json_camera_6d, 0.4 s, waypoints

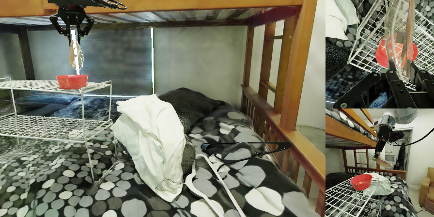R -301 -225 757, -15 80 59, -93 8 -35, 25. Camera 515, -1 -96 -29
{"arm": {"position": [-0.301, -0.225, 0.757], "rotation": [0.324, 0.598, -0.733, -0.935, 0.083, -0.346], "gripper": 0.025}}

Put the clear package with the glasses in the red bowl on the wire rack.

{"arm": {"position": [-0.333, -0.258, 0.809], "rotation": [0.293, 0.655, -0.697, -0.938, 0.055, -0.343], "gripper": 0.001}}
